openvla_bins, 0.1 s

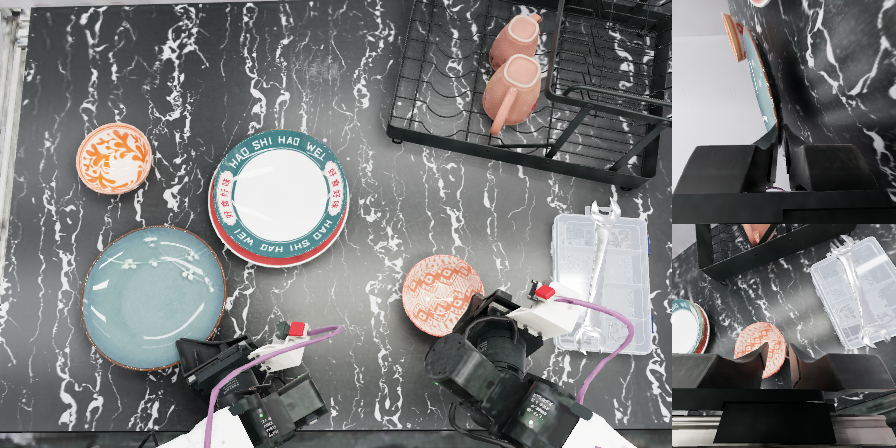R 209 109 915, 24 -67 71, 88 45 13, 35. L -205 172 957, -44 -62 65, 30 58 76, 7. Camera 1025, 0 -25 -97

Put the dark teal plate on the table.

128 128 128 128 128 128 96 127 129 130 127 128 128 0
